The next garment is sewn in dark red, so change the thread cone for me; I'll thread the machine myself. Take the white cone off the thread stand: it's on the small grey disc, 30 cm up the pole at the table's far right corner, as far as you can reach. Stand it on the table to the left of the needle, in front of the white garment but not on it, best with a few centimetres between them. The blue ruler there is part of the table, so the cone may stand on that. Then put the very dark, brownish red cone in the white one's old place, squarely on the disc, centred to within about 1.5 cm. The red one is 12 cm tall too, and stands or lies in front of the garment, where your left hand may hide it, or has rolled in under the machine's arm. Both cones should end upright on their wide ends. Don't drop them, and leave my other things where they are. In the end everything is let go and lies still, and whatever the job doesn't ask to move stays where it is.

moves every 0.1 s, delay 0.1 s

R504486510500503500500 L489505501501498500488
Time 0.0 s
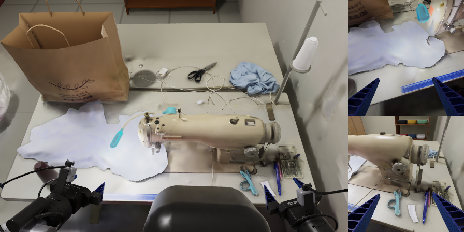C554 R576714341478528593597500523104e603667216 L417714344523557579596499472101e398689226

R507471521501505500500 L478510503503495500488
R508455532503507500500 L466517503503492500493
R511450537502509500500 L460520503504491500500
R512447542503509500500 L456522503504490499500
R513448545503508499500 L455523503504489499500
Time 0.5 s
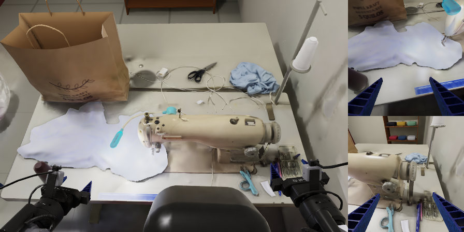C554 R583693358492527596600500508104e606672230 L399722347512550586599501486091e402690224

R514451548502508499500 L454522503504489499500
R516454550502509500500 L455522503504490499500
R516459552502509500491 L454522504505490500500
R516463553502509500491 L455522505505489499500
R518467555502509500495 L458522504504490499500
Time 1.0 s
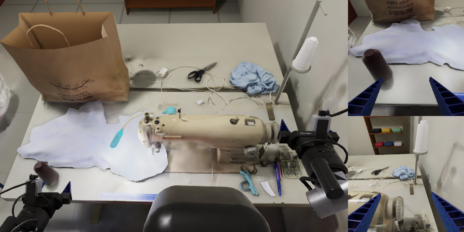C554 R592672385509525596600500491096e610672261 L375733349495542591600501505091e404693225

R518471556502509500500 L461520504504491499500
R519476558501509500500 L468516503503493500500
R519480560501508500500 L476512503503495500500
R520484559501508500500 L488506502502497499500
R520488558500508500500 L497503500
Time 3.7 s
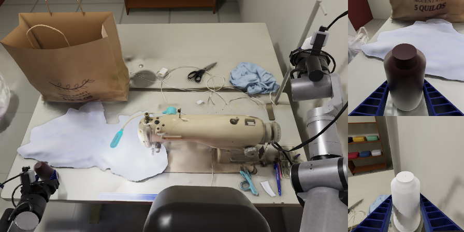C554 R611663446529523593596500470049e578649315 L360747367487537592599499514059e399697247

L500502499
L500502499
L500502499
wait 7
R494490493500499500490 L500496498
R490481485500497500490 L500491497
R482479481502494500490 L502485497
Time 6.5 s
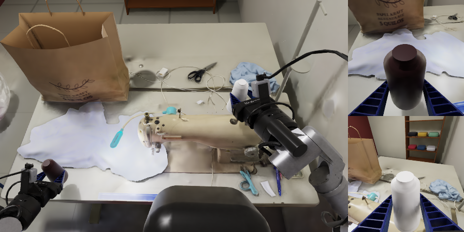C554 R534661389463524590593501538049e602671287 L383724357519539590598498480059e392686233

R447511462501485500490 L522477498502510501490
R448512463501485500490 L523478498501510500490
R448516464501485500490 L522477498502510500490
R449518464501485501490 L523478497502510500490e500501501
R449521465501485501490 L523478497502509500490e501502502
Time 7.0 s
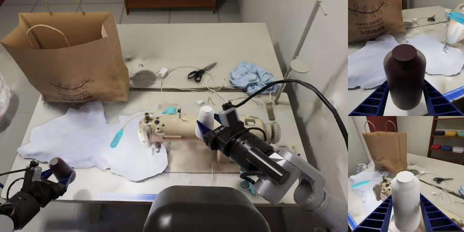C554 R504671368438523575577500563049e597679286 L395715354536539585592498461059e389683232

R449522467501485500490 L523476498502509500490
R449525469500486500490 L524476498502510500490
R449527472500487501490 L523478497502510501490
R449530476500487501490 L521480497502509501490e500504507
R450533479500488500490 L520480498502509500490e501506508
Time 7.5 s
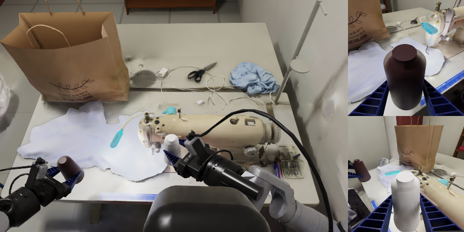C554 R477687354422523557559500581049e587688286 L406708351550539577584498446059e388682234

R450535484500489500490 L518480500502507500490
R451536487500490501490 L515483500502506500490
R453539493501492500490 L514485499502506500490
R453540496501492500490 L512486500502505500490e502506508
R454542500500493500490 L508489502502503501490e504509507
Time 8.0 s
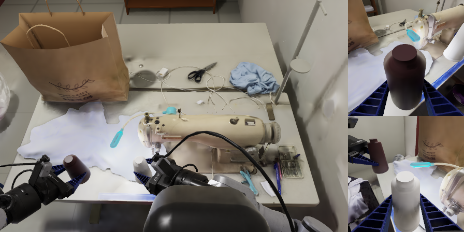C554 R451708349413523543545500590049e571694290 L412703349557539572579498439059e388683236

R455544502500494500490 L503491503
R456544503500494500490 L502493502
R458544503500494499490 L502494502
R465539504501495499490 L502494502
R472534504501496500490 L502494502e505508505
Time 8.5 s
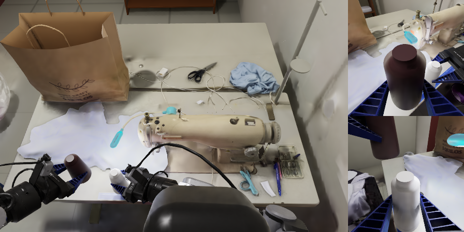C554 R430730349409523534535501594049e554693297 L413702350557538572579499438059e389685237

R483525505 L502495502e506509505
R491518504 L501497502
R495513503
R496513503
R498506503
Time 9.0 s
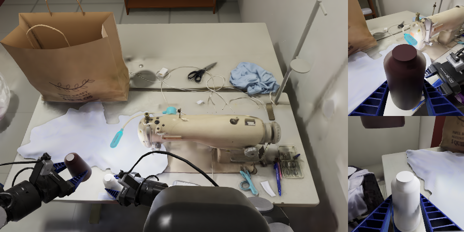C554 R425739350408523533534501594049e545691300 L413701350558538573578500438059e390686238

hold
hold
hold
hold
R500499501500499500526
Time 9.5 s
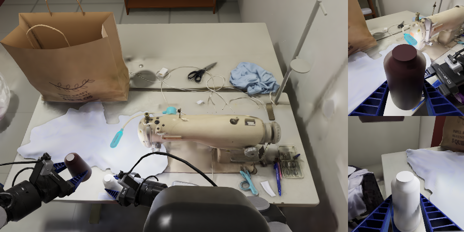C554 R425739350408523533534500594049e544690301 L413701350558538573578500438059e390687238

R500499501500499500526
R501499500501500500521
hold
hold
hold
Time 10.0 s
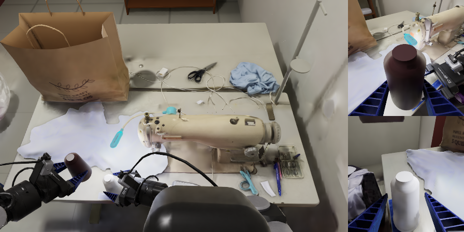C554 R425739351408522532533500594073e545691301 L413701350558538573578500438059e390687238

hold
R513494496500500500517
R526487491500500500517
R532479490499501500509 L513501500500502500490
R531472489 L527502500500504500490
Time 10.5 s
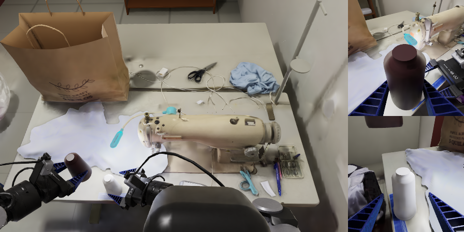C554 R436734347409524533534500594090e558692298 L416701350559538572577500437059e391688239

R532467491500501502500 L541503500500507499490e509512507
R531467493501502501500 L548504500501508499490e510513509
R534461494500502501500 L553503500501509500490
R538454494500503501500 L554504499500509500490
R540452494501503501500 L554504499500509500490
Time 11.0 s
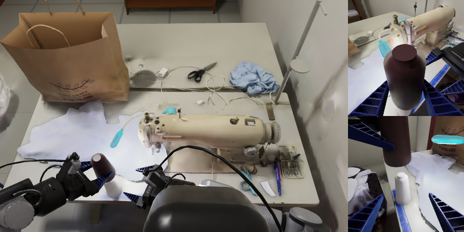C554 R454717345410524536537500593090e577691292 L439704350567538564569500428059e394692243

R540451493501503502500 L554504499500509500490
R540452495501503501500 L552503499501508499490
R539453494501503501500 L550503499501508499490
R531462495 L540503499500507500490
R523471496501501500500 L531501499500505500490
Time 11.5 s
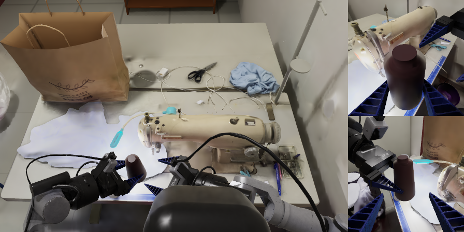C554 R475694342412523541542501591090e595682286 L465706350576538553558500418059e397696251

R512485499 L516500499
R503494500 L506499499
hold
hold
R489501505
R478503510
